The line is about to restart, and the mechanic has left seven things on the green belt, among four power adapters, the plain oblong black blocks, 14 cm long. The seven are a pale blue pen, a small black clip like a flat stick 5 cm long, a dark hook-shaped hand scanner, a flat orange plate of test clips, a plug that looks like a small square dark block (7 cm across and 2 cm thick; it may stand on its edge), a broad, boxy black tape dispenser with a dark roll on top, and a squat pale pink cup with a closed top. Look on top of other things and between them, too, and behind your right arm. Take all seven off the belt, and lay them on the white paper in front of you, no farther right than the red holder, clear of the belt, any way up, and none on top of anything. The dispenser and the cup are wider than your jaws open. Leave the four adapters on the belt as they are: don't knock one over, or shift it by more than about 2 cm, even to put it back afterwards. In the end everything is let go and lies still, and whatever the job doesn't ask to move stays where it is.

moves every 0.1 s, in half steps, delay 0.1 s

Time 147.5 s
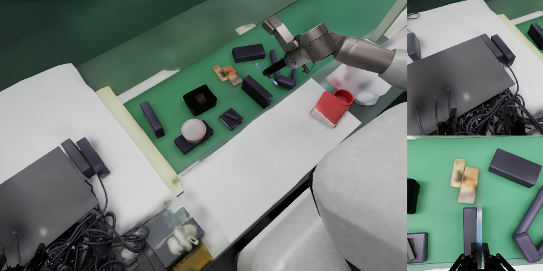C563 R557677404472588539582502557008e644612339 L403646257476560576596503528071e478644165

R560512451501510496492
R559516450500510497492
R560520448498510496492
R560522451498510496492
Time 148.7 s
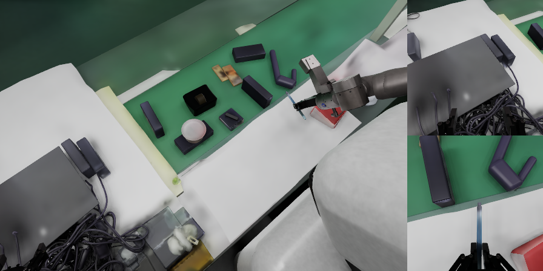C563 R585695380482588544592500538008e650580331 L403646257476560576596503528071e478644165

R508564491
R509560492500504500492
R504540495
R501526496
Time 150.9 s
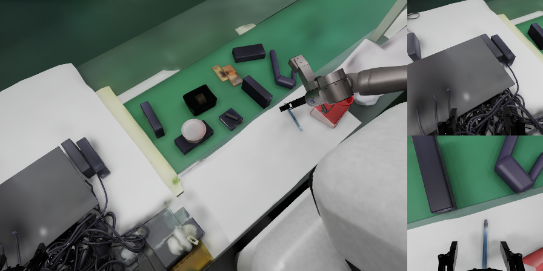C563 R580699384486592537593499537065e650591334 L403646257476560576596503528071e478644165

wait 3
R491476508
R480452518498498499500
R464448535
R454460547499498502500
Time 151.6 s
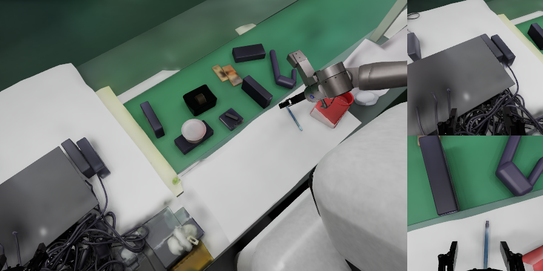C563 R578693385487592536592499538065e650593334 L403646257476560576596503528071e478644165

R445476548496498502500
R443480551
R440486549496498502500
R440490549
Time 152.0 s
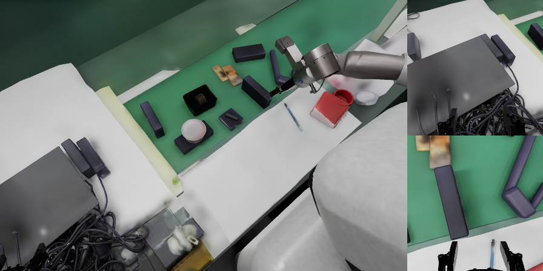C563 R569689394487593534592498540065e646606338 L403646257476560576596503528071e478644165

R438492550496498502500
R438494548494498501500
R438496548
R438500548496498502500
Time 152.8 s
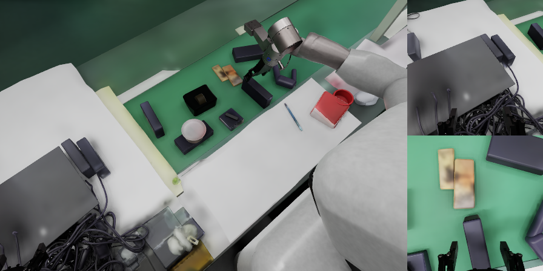C563 R547689412487596526590500543065e621627349 L403646257476560576596503528071e478644165

R448518548497498497500
R450526539496498499500
R470520522e458482517
R477522515e470478514
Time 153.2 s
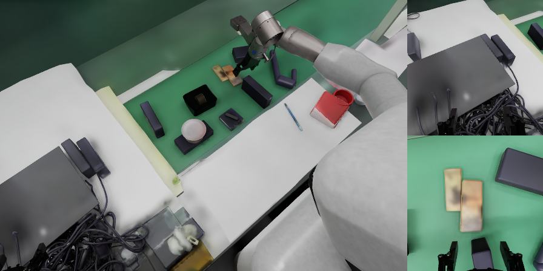C563 R537693421488596523589501545065e606627354 L403646257476560576596503528071e478644165

R488526521500500497500
R485530519
R487524510
R493520505497500500500e484484507
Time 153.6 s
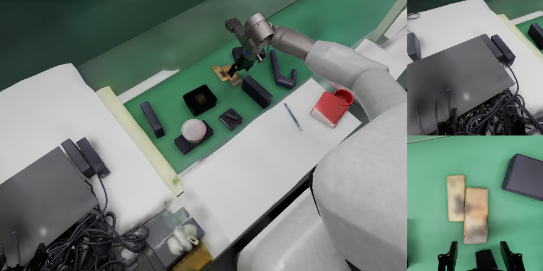C563 R535697424489597523589500545065e601625356 L403646257476560576596503528071e478644165

R497520503e491480508
R504516508
R502514507
R497516503
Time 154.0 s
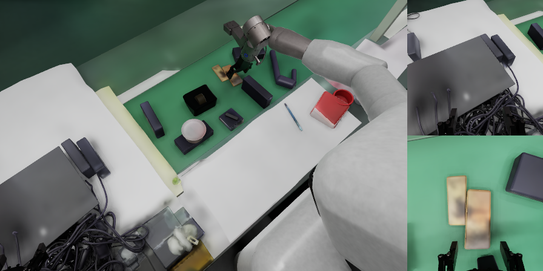C563 R534701425488597522589501545065e599623357 L403646257476560576596503528071e478644165

R497516500
R500516500500498497500e491488505
R500512500e493486505
R502502504
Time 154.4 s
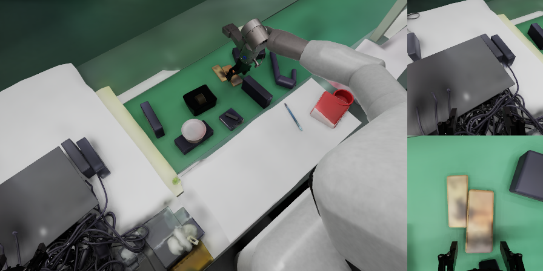C563 R534704425489597522589500546065e598623357 L403646257476560576596503528071e478644165

hold
hold
hold
R500518500
R500532500
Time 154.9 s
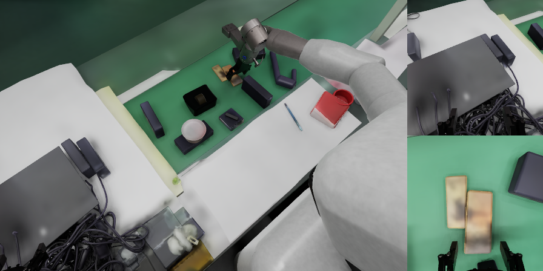C563 R533704425489597522589500546065e597622357 L403646257476560576596503528071e478644165

R504534498
R505526497
R503514497500502500460
R501508498500502500460
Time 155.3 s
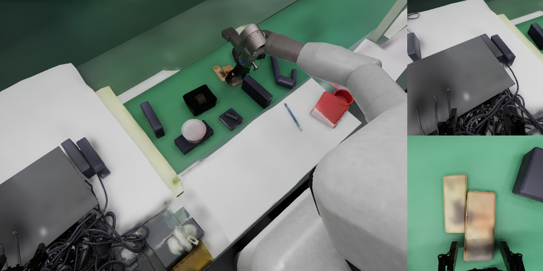C563 R533708425489597522589500546060e596623357 L403646257476560576596503528071e478644165

R501504498497500500460e497492503
R501504498498500499460e497492503
R501502498500500500460
R500504497500500500460
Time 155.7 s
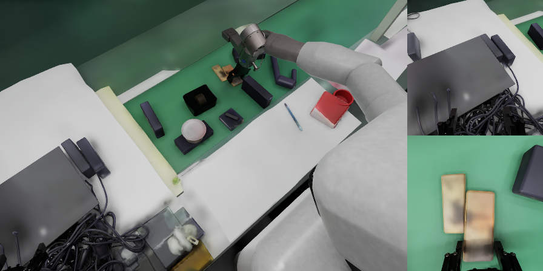C563 R534709425489597522589500545049e596622357 L403646257476560576596503528071e478644165

R501480498500498500490
R501458498500496500490
R503434500500490500490
R504424498502486501490
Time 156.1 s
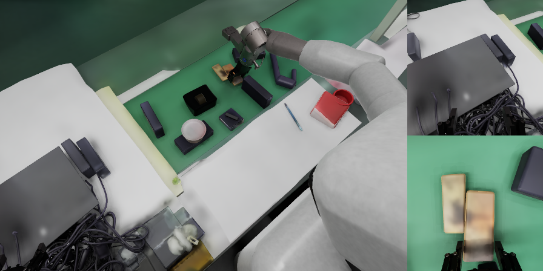C563 R534705424489597521588500547049e598621358 L403646257476560576596503528071e478644165

R502448501502492501490
R500478503e507480503
R502496501
R503496505
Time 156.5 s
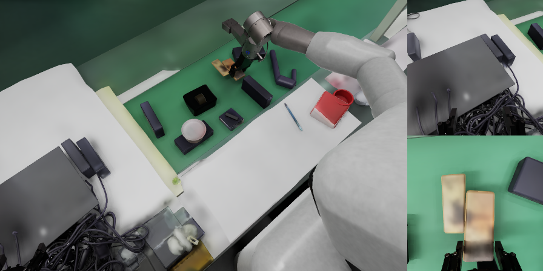C563 R534697424487597520586500552049e601617358 L403646257476560576596503528071e478644165

R502496504
R502496504
hold
hold
hold
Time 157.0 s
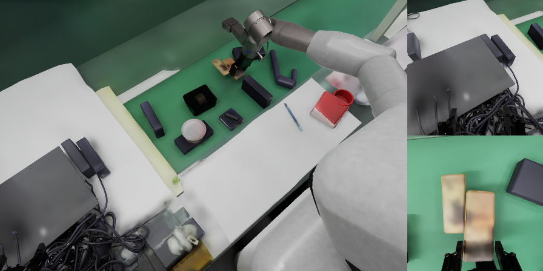C563 R534696424487597521586500552049e601616359 L403646257476560576596503528071e478644165

hold
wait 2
R509466489500490500490
R519432480500482500490
R535410467502472501490
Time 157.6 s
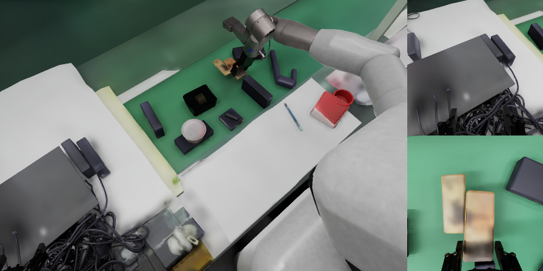C563 R536693422487597519583500555049e604614358 L403646257476560576596503528071e478644165

R546408453502466501490
R553430450502468501490e586426483
R552448458503474500490
R535470477503486500490
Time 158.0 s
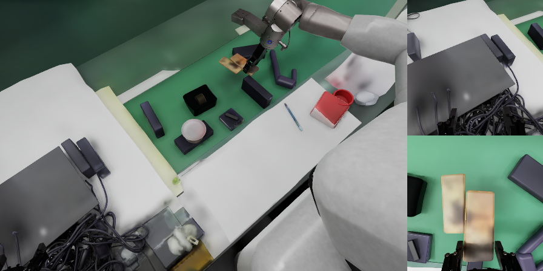C563 R544678413482597516570501572049e619604356 L403646257476560576596503528071e478644165

R531476471501484498490
R540480458501476498490e549466475
R551476454501474498490
R551478454502474501490
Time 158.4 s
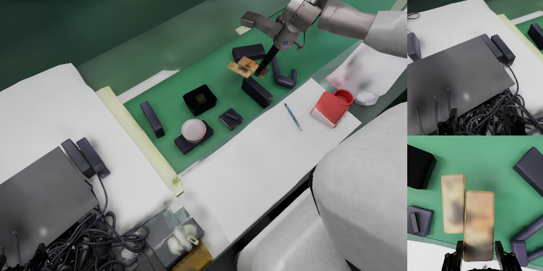C563 R553673405480597513557500582049e631597351 L403646257476560576596503528071e478644165

R550484451502472501490
R550488448500472500490
R549492447500472500490
R549494449502472501490
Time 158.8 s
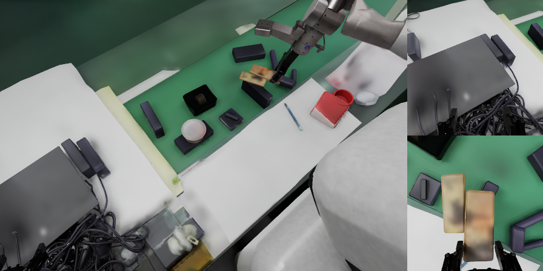C563 R562671396478597510541500591049e641597343 L403646257476560576596503528071e478644165

R550498448500474500490
R549500447500474500490
R549502447499472502490
R550504448500472503490
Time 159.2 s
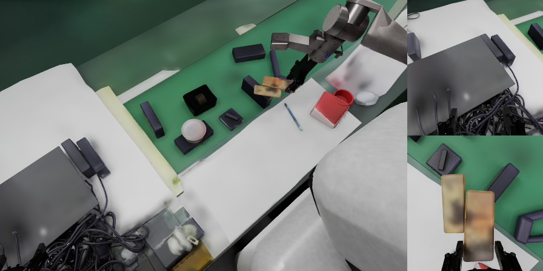C563 R572671386477597505522500598049e651602333 L403646257476560576596503528071e478644165

R552508449502474501490
R551514446500474500490
R550518448498476499490
R550520448498476499490
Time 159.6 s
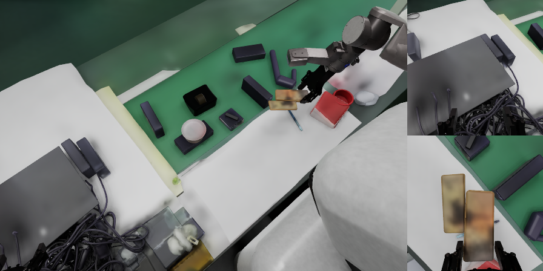C563 R582672375475597501502500600049e658605321 L403646257476560576596503528071e478644165

R550526448500476500490e525476443
R549530449501476498490e523464446
R552542449498478496490
R549546452498478496490
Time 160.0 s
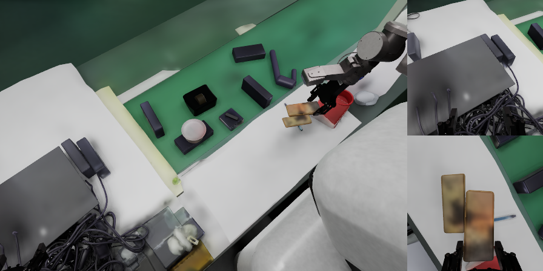C563 R592678365475597496482499598049e663602309 L403646257476560576596503528071e478644165

R542552457498480499490
R536556462498480499490e504460485
R531562468498482499490e499454504
R532568467497482495490
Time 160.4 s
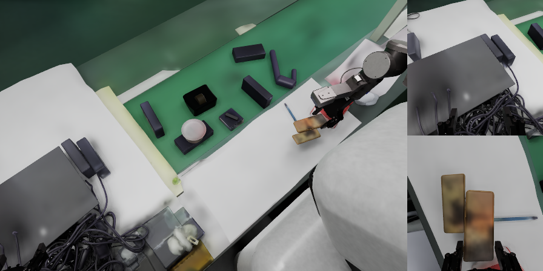C563 R598687359475597494469498595049e665599305 L403646257476560576596503528071e478644165

R524574473495484496490
R515574481498484499490
R510568490498488499490
R506560489497490497490e485494544
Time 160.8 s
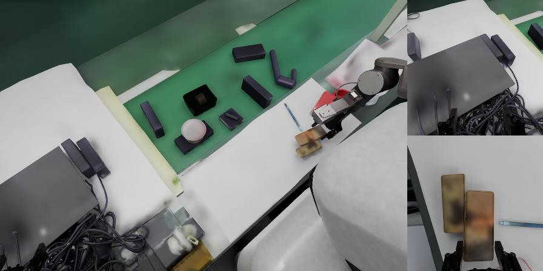C563 R602701356477597491459499591049e663595309 L403646257476560576596503528071e478644165

R504542495498494499490e487492536
R503528493
R503512497498500499514
R501504496498500499514
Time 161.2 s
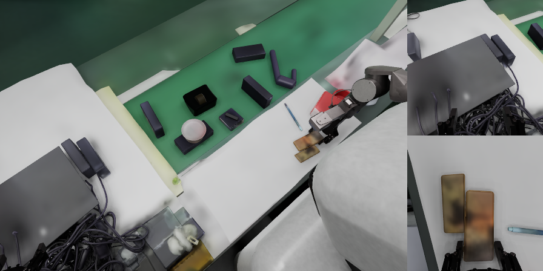C563 R602708355477597490456499590049e661595315 L403646257476560576596503528071e478644165

R501502496500500500512
hold
hold
hold
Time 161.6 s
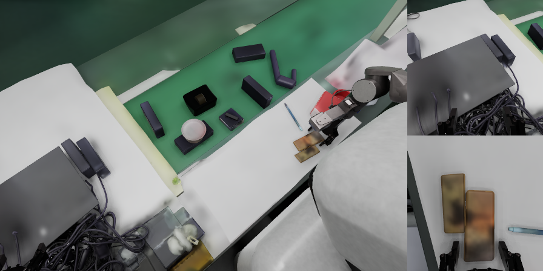C563 R602708355477597490456499590061e661595315 L403646257476560576596503528071e478644165

hold
R496478512501496498500
R492454522
R483434553508486499484
R475430572513478500484
R470428584516474500489
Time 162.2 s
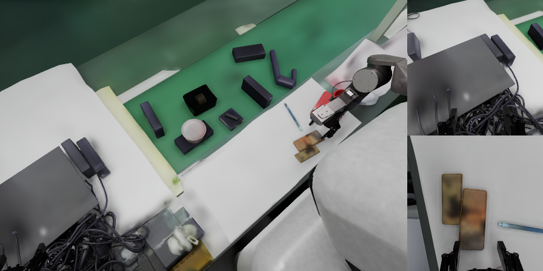C563 R601700360480597489449499586052e661595315 L403646257476560576596503528071e478644165

R472428583514472499500
R474434577511476499500e481500539
R476440571511482499500e481498539
R488470537504492498500
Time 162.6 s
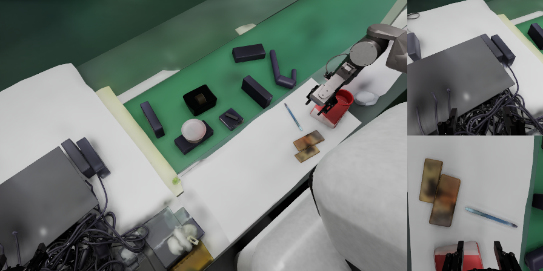C563 R596686375483598494434493575046e659596321 L403646257476560576596503528071e478644165

R496490515
hold
hold
hold
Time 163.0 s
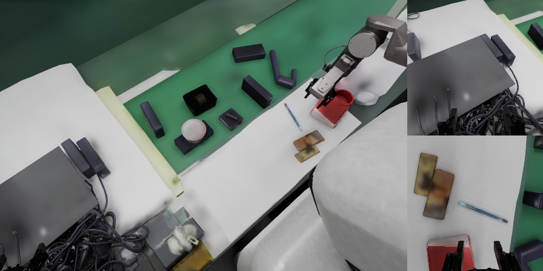C563 R595684378483598495433492574046e657596323 L403646257476560576596503528071e478644165

hold
R499502507503498500500e499500502
R498506524506494499500e493504512
R497514549508490499500e483510530
R492520573511484496500e472516544
R487524592514478496500e462520557
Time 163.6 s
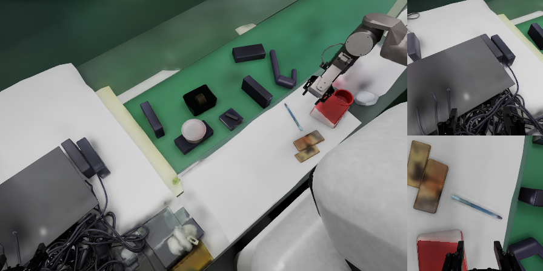C563 R595686385484599498428490569046e655598327 L403646257476560576596503528071e478644165

R481526606517474495500e451522563
R480528610516472493500e442522569
R474530611516468490500e430524570
R470528607513466487500e420524569
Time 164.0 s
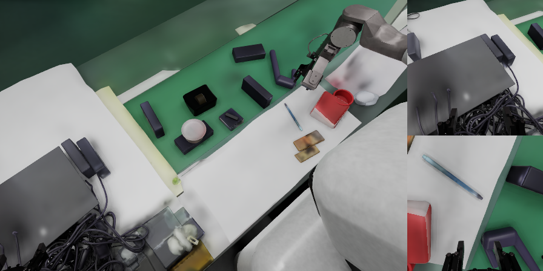C563 R591692408489599508414487549046e643602341 L403646257476560576596503528071e478644165

R466526599511464486500e413522566
R462522591510464485500e408520559
R464518579507466482500e404518551
R464512566504468483500e403516543
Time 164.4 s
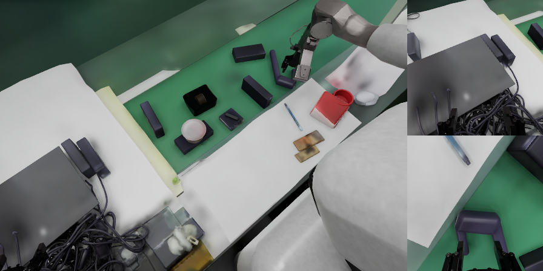C563 R586696424497599512404494527046e628606352 L403646257476560576596503528071e478644165

R467506553501472483500e408512534
R472502541501476483500e415510526
R475498531500478484500e426506518
R480496522500482487500e439504512
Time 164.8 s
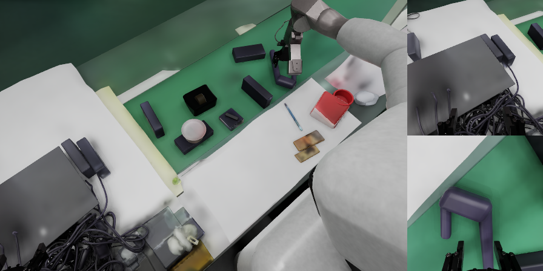C563 R580698433507599512400506507046e611609358 L403646257476560576596503528071e478644165

R485494516499488492500e455502507
R491494508499494494500e472502503
R496494505e489500501
R500496503
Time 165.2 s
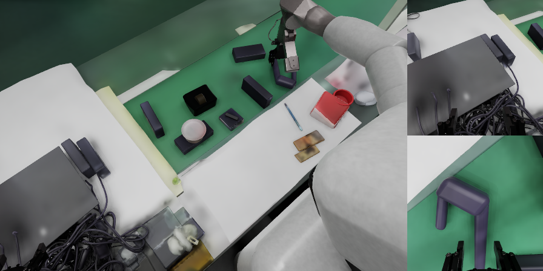C563 R577698435512599512401512500046e603610360 L403646257476560576596503528071e478644165

hold
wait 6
R499516489500502487500
R498534477500502477500
R487546474498500483500
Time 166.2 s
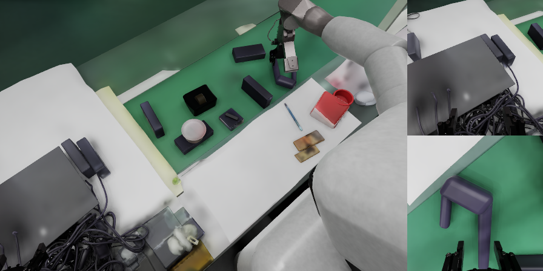C563 R578698435518598513402517502046e601610360 L403646257476560576596503528071e478644165

R493544484498500490500
R502534494
R503526497
R503516497500500500460
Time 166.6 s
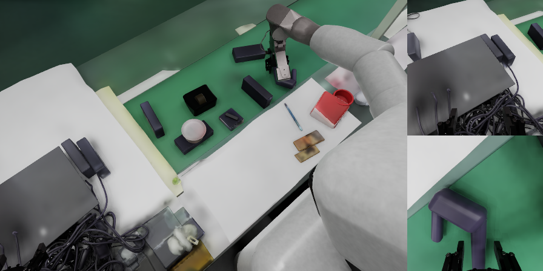C563 R577705433523596512403523501046e596613360 L403646257476560576596503528071e478644165

R501508498500500500460
R501504498500500500466
R500504497500500500473
R500504497500500500473
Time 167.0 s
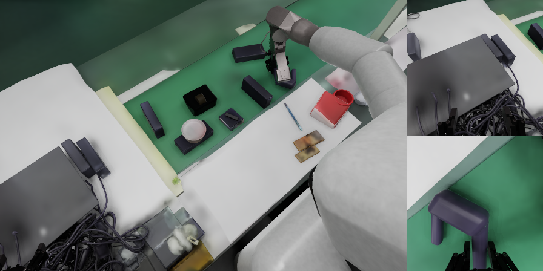C563 R577706433523596513403523501027e596614360 L403646257476560576596503528071e478644165

R500504497500500500473
R500504497
R498480496498502499490
R498454493498504499490
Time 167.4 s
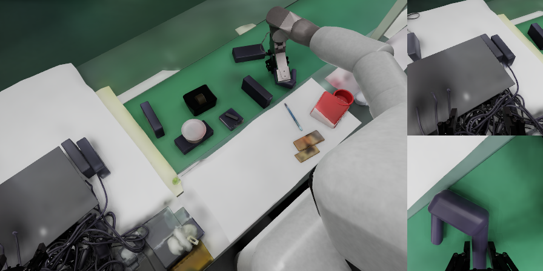C563 R577706432524596513403524502027e597613360 L403646257476560576596503528071e478644165

R494434482500508500490
R493428471502512501490e552446503
R488454480500506503490e530458501
R501478498
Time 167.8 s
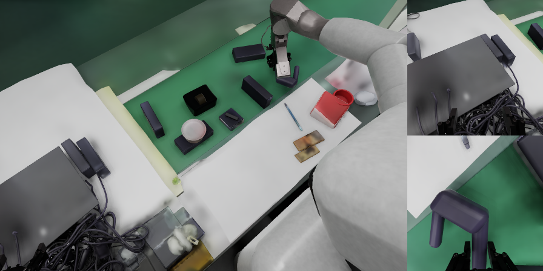C563 R576696428524597510403523507026e603608360 L403646257476560576596503528071e478644165

R503496503
hold
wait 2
R495476478500506500490
R488454454500512500490
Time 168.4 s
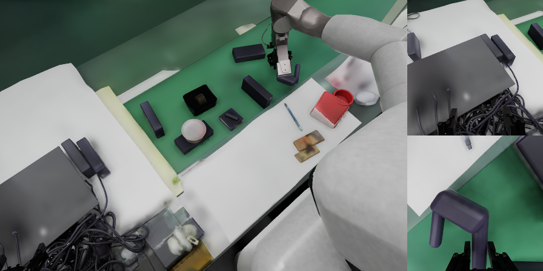C563 R576694427525596510403524508026e605605360 L403646257476560576596503528071e478644165

R480450442502514501490
R478454441502514501490e528432494
R485464439501514498490
R485470442503516500490
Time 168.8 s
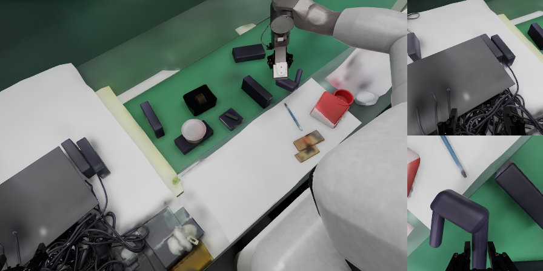C563 R573686415526596507405524519026e611597359 L403646257476560576596503528071e478644165

R484480438502516501490
R483484435500516500490
R485486433500518500490e505464494
R483488435501518498490
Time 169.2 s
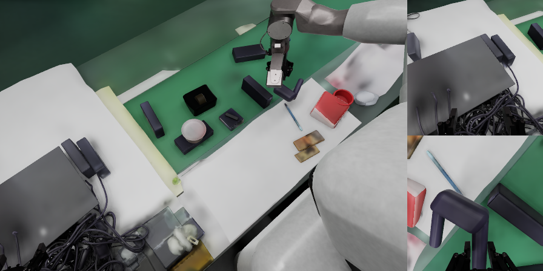C563 R569682402526596504408523532026e614588358 L403646257476560576596503528071e478644165

R481490435501518498490
R479494431500518500490
R480496432500518500490
R481496431500518500490
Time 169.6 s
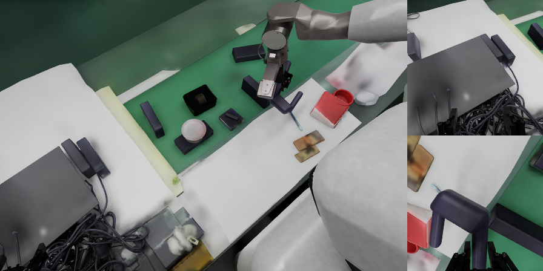C563 R566681389527596501414524545026e614584357 L403646257476560576596503528071e478644165

R481498431500518500490
R480500430499518502490
R481502431499518502490
R480502432500518500490
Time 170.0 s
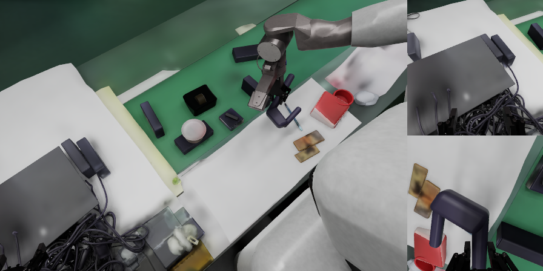C563 R562681375527596497421524557026e615583356 L403646257476560576596503528071e478644165

R479506431500518500490
R480510430500518500490
R481516428498518499490
R481518428497516500490
